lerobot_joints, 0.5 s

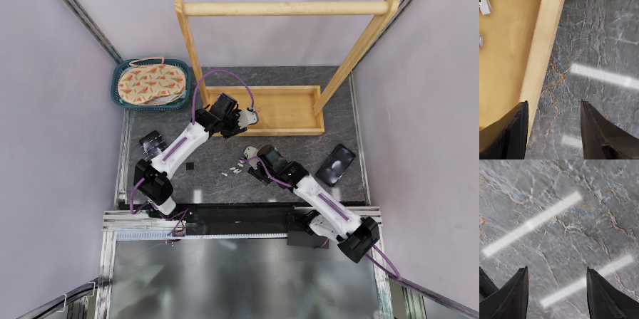R joints 46 80 63 -47 -9 -15, 191 -70 130, 17 43 -89, 91 -42 -2, 37. L joints -31 105 92 -47 15 35, 361 62 147, 26 -46 -85, -93 -36 -8, 34. Camera 47 10 1004, 21 2 -98, 9 -100 0
{"right_j1.pos": 46.4, "right_j2.pos": 80.3, "right_j3.pos": 62.6, "right_j4.pos": -46.7, "right_j5.pos": -9.0, "right_j6.pos": -15.4, "right_grip.pos": 43, "left_j1.pos": -30.8, "left_j2.pos": 105.4, "left_j3.pos": 91.6, "left_j4.pos": -47.5, "left_j5.pos": 15.1, "left_j6.pos": 35.3, "left_grip.pos": 39}

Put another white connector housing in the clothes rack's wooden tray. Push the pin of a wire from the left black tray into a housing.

{"right_j1.pos": 56.6, "right_j2.pos": 95.1, "right_j3.pos": 69.2, "right_j4.pos": -36.7, "right_j5.pos": -3.4, "right_j6.pos": -7.2, "right_grip.pos": 36, "left_j1.pos": -11.2, "left_j2.pos": 83.3, "left_j3.pos": 70.3, "left_j4.pos": -58.8, "left_j5.pos": 22.3, "left_j6.pos": 54.8, "left_grip.pos": 50}
